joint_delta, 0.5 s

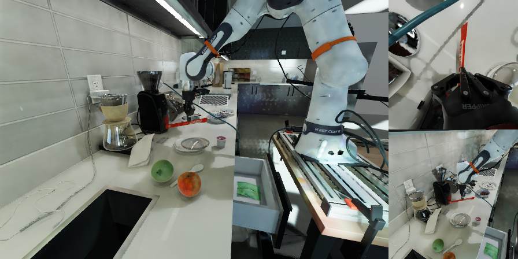R joints -14 27 2 -114 0 140 -50, 594 -138 73, 0 0 -100, -61 80 0, 1. Camera 358 720 340, 22 -91 -35, -97 -23 0

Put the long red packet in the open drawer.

R497421521414494510480499
